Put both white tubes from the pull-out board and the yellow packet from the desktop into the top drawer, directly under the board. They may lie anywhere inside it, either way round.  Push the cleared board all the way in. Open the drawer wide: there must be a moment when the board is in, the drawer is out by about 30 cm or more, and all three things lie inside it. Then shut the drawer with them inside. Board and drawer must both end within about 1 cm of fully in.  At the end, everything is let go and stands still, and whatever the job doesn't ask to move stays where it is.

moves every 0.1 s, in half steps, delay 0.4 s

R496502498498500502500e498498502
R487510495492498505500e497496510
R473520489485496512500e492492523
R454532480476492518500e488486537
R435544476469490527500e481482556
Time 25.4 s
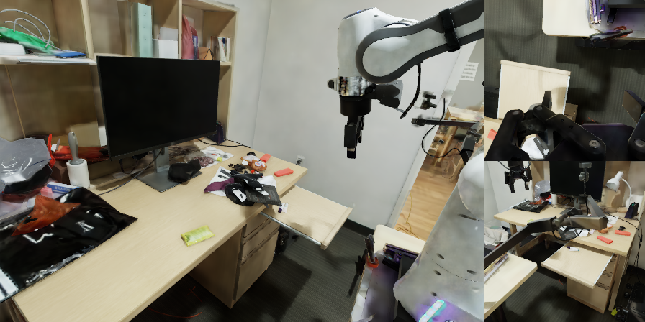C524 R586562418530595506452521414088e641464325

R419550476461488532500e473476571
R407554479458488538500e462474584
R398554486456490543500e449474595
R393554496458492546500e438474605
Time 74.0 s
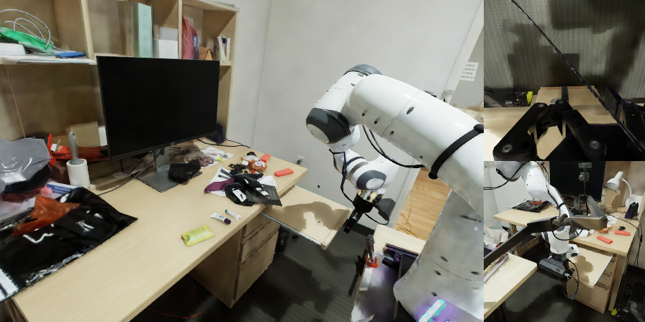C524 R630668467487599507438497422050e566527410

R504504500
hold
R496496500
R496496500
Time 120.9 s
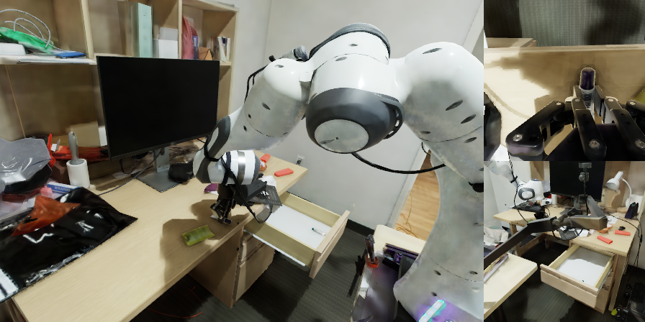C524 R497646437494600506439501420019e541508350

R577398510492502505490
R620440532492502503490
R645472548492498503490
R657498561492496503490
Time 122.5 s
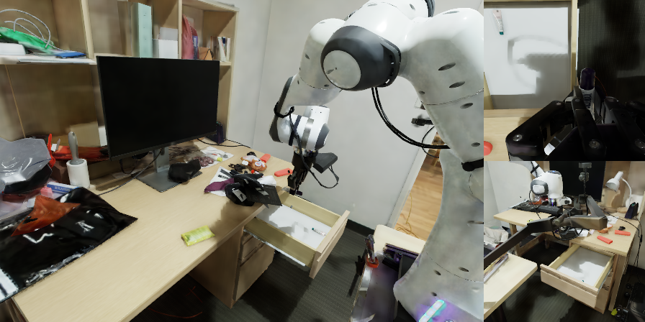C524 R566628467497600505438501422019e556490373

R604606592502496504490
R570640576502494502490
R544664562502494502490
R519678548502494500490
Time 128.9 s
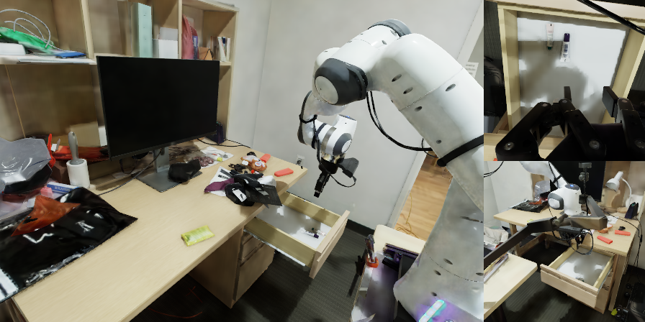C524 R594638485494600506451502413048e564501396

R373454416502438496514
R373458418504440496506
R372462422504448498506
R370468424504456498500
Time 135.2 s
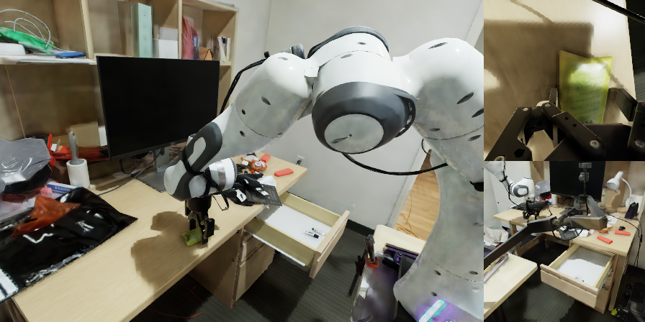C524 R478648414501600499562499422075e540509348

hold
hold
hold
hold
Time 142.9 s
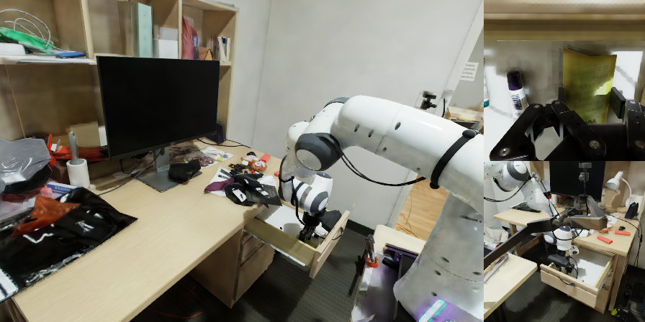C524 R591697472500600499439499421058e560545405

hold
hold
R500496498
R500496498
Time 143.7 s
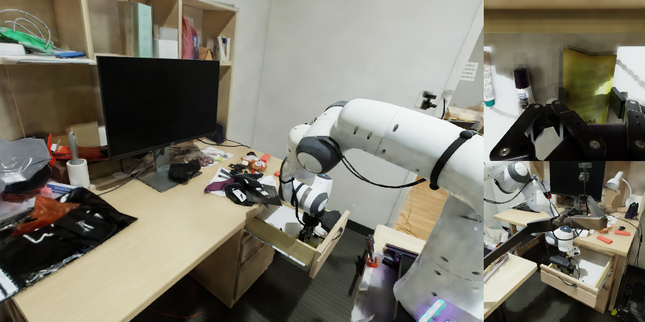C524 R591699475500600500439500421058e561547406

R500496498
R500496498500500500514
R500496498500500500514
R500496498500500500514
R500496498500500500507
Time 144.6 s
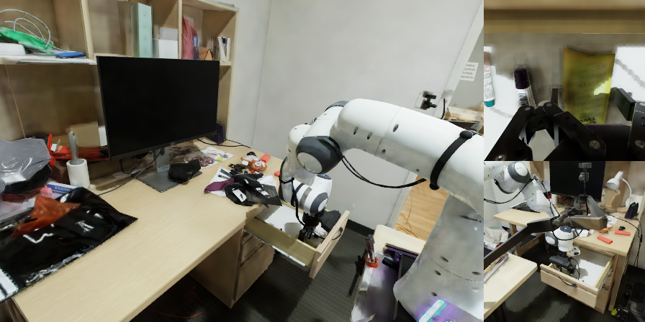C524 R591699475500600500439500421072e561547406

R502496498
hold
hold
hold
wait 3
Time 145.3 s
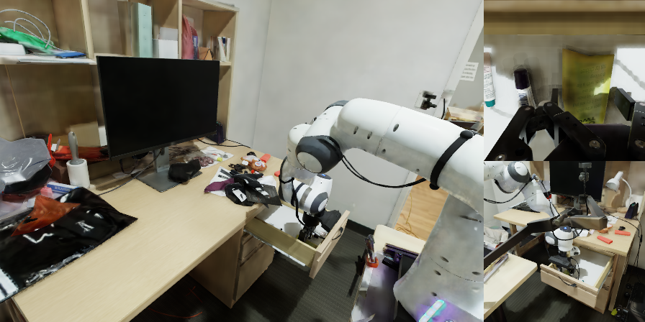C524 R591699474500600500439500421072e561547406

R502458500
R504414498
R504374496
R499348490
R498340480494498505500
R501340472493498507500
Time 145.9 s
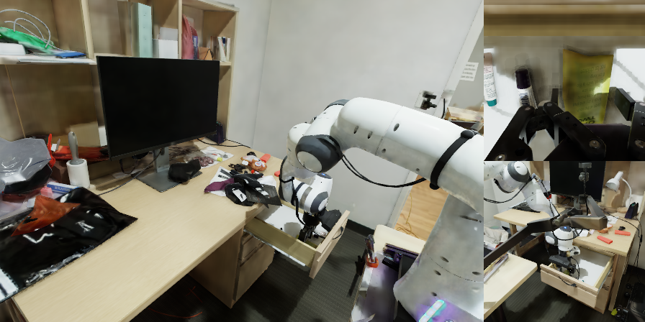C524 R592697475501600500439501421072e560544405

R531356467495498509500
R561374464497500510500
R599418464499498514500
R627454467502498518500
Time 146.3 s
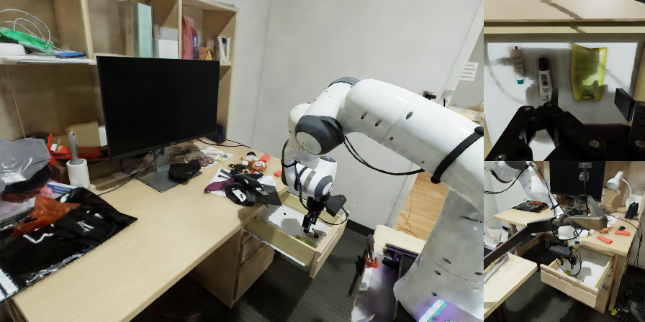C524 R593677477503600503439504421072e557530402

R640484474504498522500
R647500486506498523500
R642514496510498523500
R635524503512498523500
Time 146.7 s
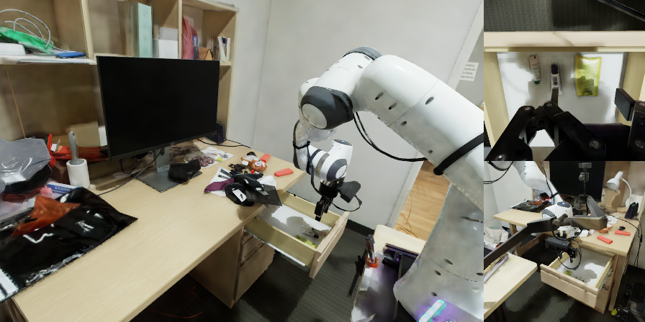C524 R604660474502600503438504421072e560516400

R594552511514498521500
R558582516512496517500
R518610522509496513500
R495630527507494509500
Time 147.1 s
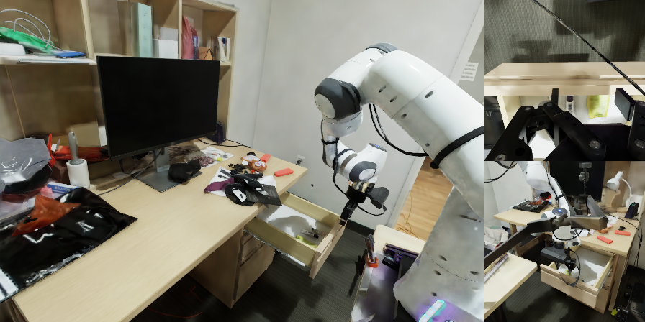C524 R628660469494600505437501422072e571513409

R487642529507494507500
R489644529507494507500
R487630535509494509500
R488614539509496509500
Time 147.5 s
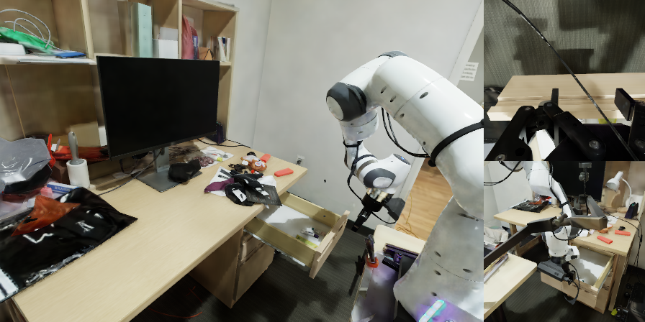C524 R638667468486598511436500423072e582517417

R479584548509496511500
R471558553511496511500
R463542558511496511500
R459534556511498511500
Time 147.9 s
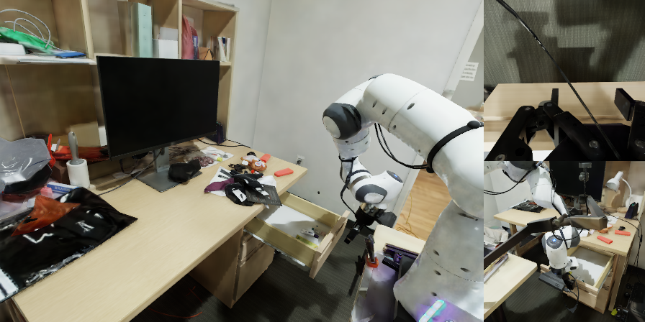C524 R635684468483598512437499422072e583530421

R434528565514498517500
R413524573518498522500
R395522579523498528500
R376520591525498532500
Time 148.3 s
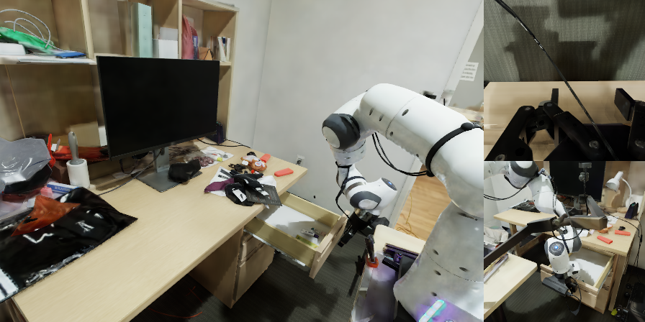C524 R631691473480597515438499422072e584537422

R365518594526498536500
R363516596526498536500
R363514596528498535500
R365514596528498535500
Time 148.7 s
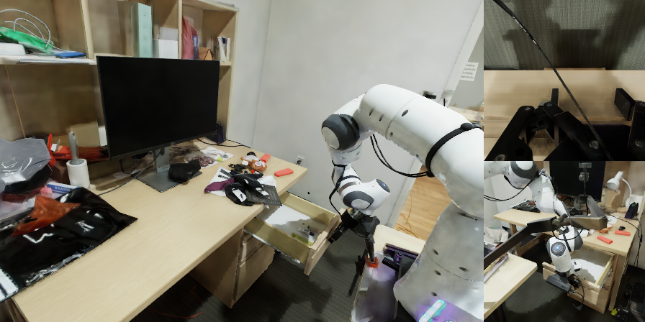C524 R621692480474594521438500422072e584538422

R365514596528498535500
R367514595528498535500
R367512595528498535500
R367512594528498535500
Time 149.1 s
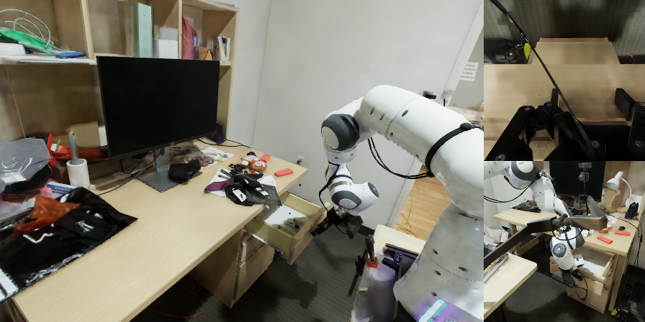C524 R603692490461587531438500422072e584539422

R368512593528498535500
R368512593527498533500
R382510586525498530500
R393508579523498526500
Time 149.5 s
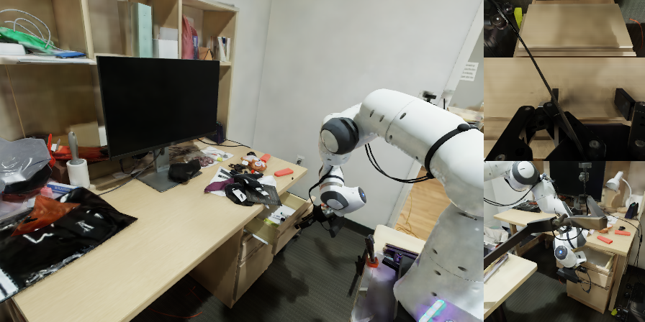C524 R586691501450577540437500422072e585543422

R405506574520498522500
R411504571518498522500
R426506562516498519500
R441508554514500515500
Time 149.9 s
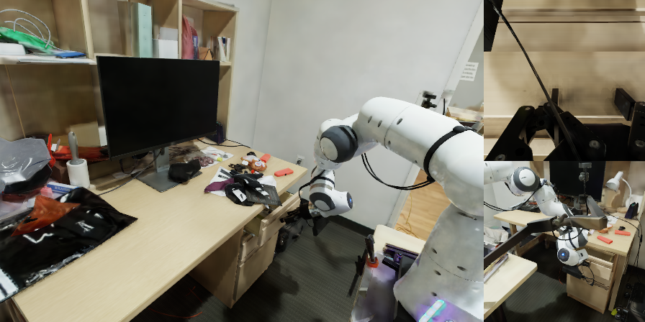C524 R569691511441566547437499422072e586550421

R452510547509500513500
R460510542507502511500
R469512535505502508500
R479512528505502506500
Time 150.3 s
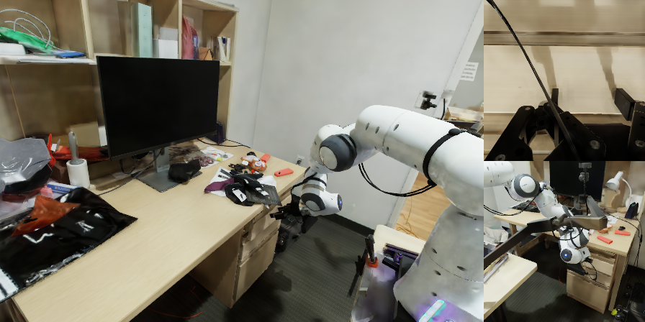C524 R558690518436559550439500421072e586556420

R486512523505502506500e524538498
R492512519505502506500
R494512517504502504500
R495510515
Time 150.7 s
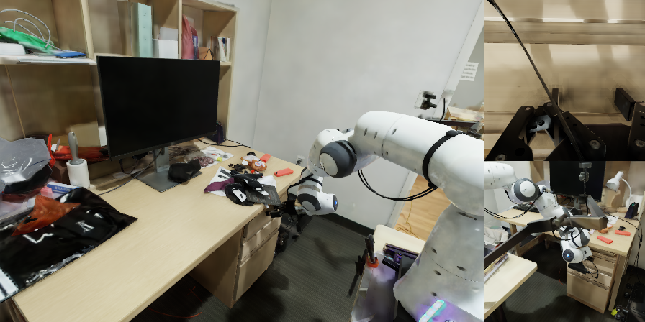C524 R554690521434556550439500421072e587560420

R495508515
R493502513
R491494513
R491492511
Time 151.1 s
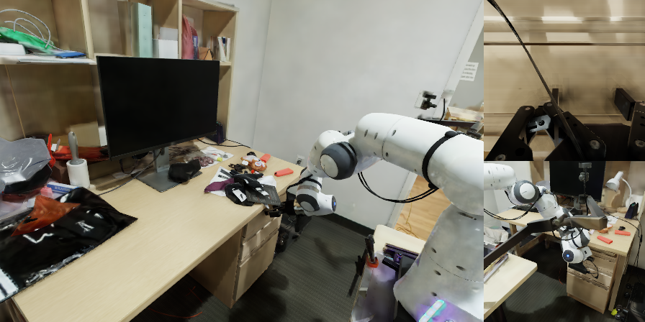C524 R553691522434555552438499422072e588562420

R491490507
R490490505
R492490503
R494492501
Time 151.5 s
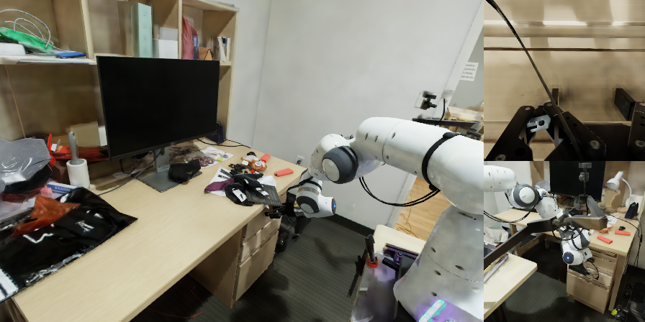C524 R553693523434554552438500421072e590565419

R494494501
R494494501
R494494501
R494494501
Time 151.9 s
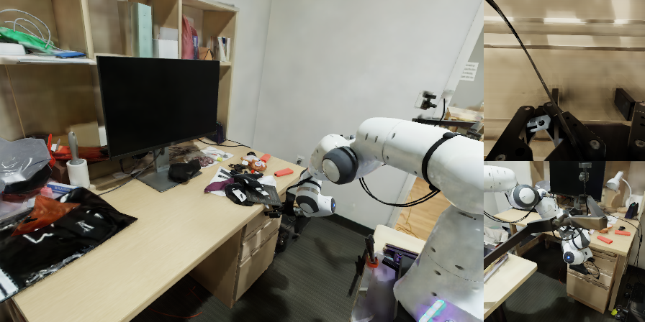C524 R553692523434554552439501421072e590564419

R494494501
R494494501
R494494501
R494494501
R494494501
R517484484
R537474468
R558464452
R580462438
R597466426
R607468419
R588476431
R565486445e494450505
R544492459e490468501
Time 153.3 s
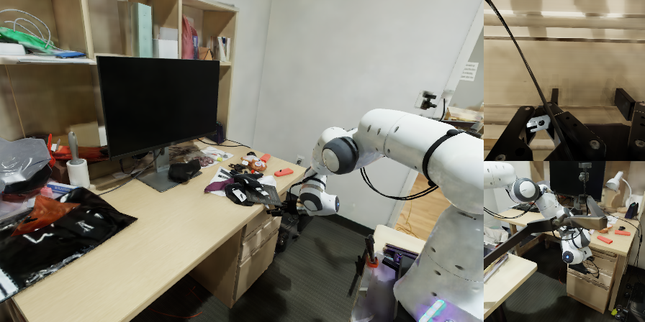C524 R556688521432552552439501420072e590557421

R533500469
R529504473
R532506477
R530506481
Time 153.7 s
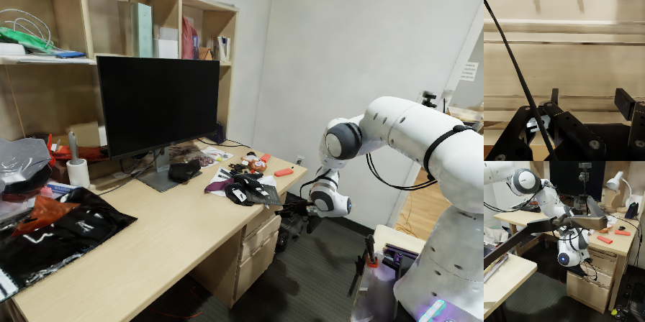C524 R564684515432552553439500421072e591549423

R523504488
R512502495
hold
R496500502
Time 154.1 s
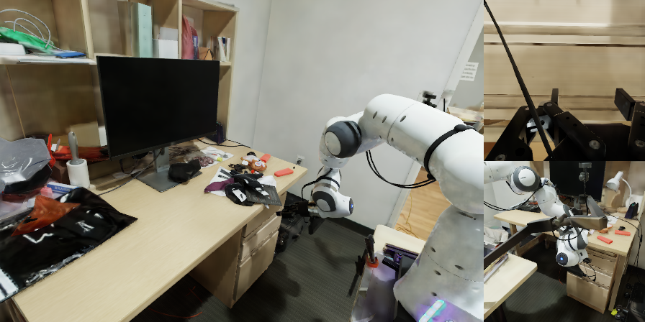C524 R566684512433553552439500421072e590547423

R494500503
hold
hold
R502504502
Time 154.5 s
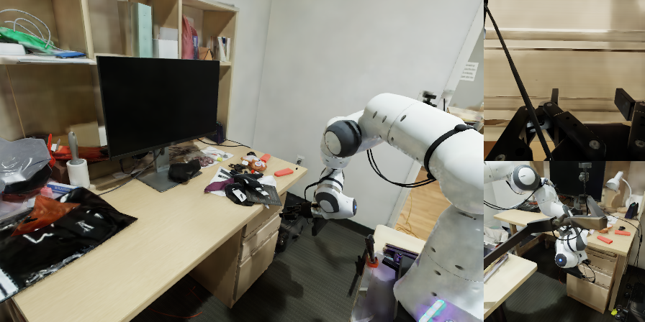C524 R568684511433553552438500421072e589546423

R502504502
R502504502
R502504502
R502504502
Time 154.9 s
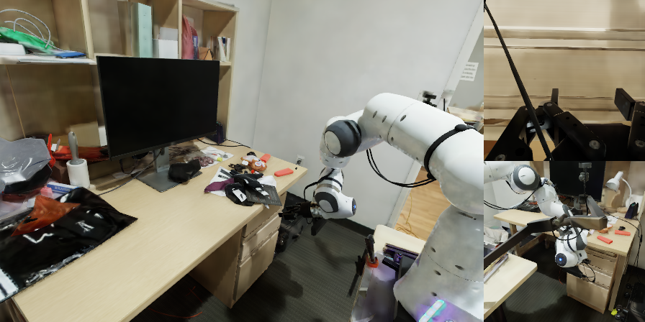C524 R568684511433553552439500421072e589546423

R502504502
R502504502
R502504502
R502504502
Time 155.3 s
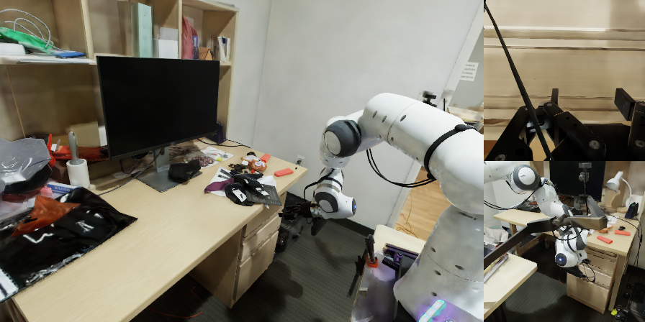C524 R568684511433553552439500421072e589546423

R502504502
R502504502
R502504502
hold
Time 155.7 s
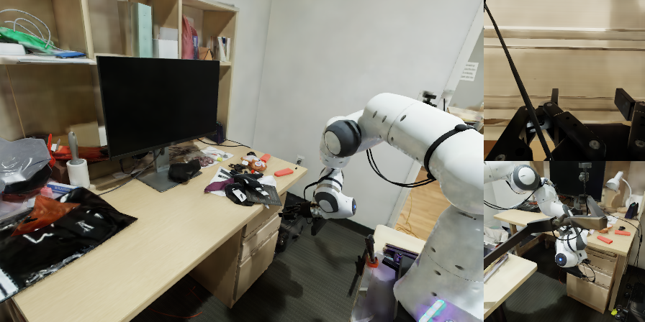C524 R568684511433553552439500421072e589546423

hold
hold
hold
hold
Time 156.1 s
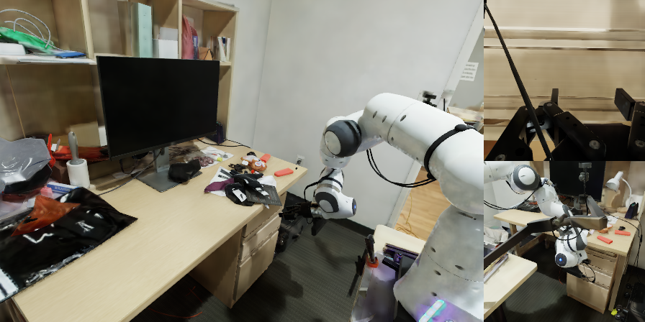C524 R568684511433553552439500421072e589546423

done
